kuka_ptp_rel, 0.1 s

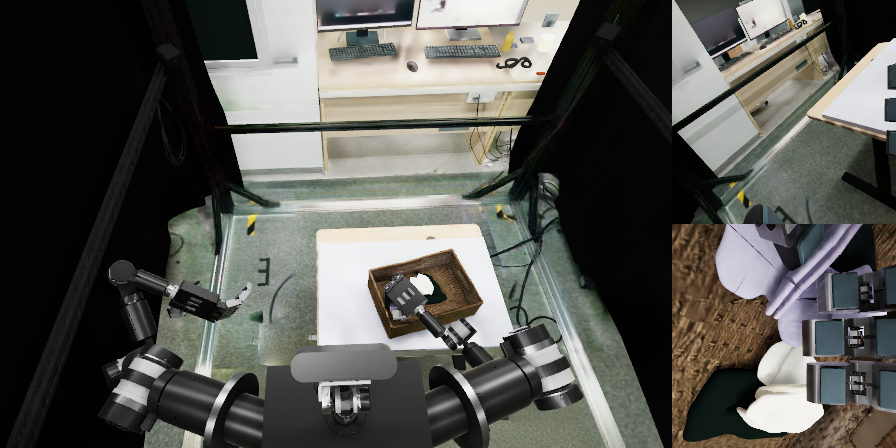R joints 100 -62 -109 -51 -4 -26 -1, 453 -251 31, 12 -34 -93, -99 5 -15, 11, tips -108 -74 124, -94 -92 115, -65 -104 119, -43 -122 112. L joints -82 -43 -144 93 -99 -135 -27, 418 442 326, 93 1 -37, 1 -100 1, 114, tips -112 41 144, -161 174 130, -136 196 129, -109 215 122. Camera -166 4 1509, 57 0 -82, -3 -100 -2

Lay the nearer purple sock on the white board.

R: PTP_REL {A1 -0.54, A2 0.54, A3 0.03, A4 -2.12, A5 0.11, A6 1.44, A7 0.35}
R: GRIP(10.1)
